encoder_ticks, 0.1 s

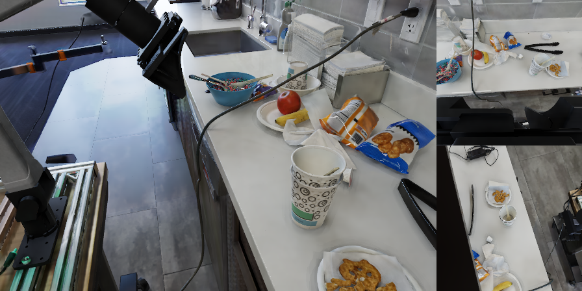R joints -1 83 104 -64 0 0, 343 -6 231, 72 -2 -69, -3 -100 0, 70. Camera 311 -540 445, 16 82 -56, 98 -22 -3
2034,2994,3228,1316,2047,2053,70

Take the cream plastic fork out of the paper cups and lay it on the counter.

1930,2982,3166,1413,1942,2029,62
